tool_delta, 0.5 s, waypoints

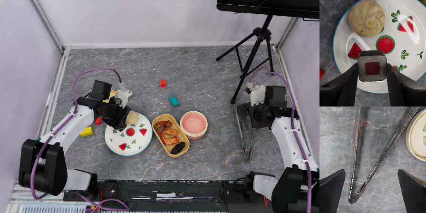R 344 870 418, -4 87 50, 98 -7 21, 84. L -190 889 435, 38 87 31, 75 -10 -65, 41. Camera 969, -3 87 49, 100 3 0

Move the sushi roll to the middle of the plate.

R500500500 L507509496497502497459
